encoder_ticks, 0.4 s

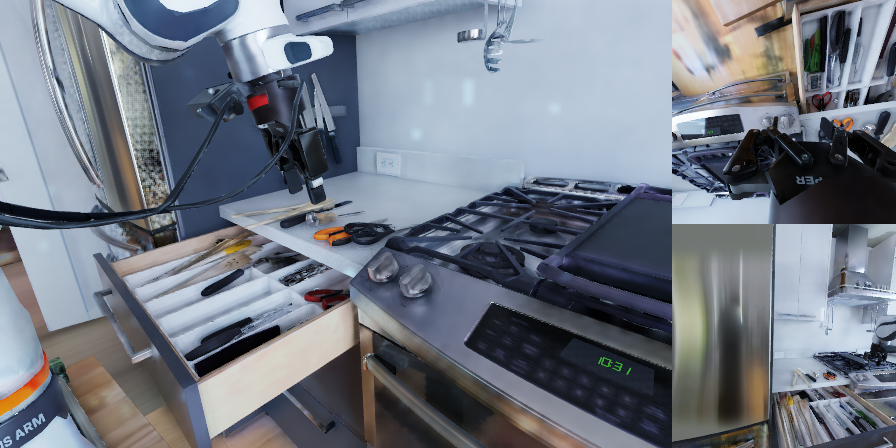R joints -10 -38 -3 -155 -4 131 4, 389 -93 179, 21 -7 -98, 27 96 -1, 76. Camera 50 -499 318, 66 67 -34, 70 -71 -6
1939,1610,2009,286,2007,3536,2094,76

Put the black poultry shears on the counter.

1951,1610,2101,208,1983,3604,2183,69
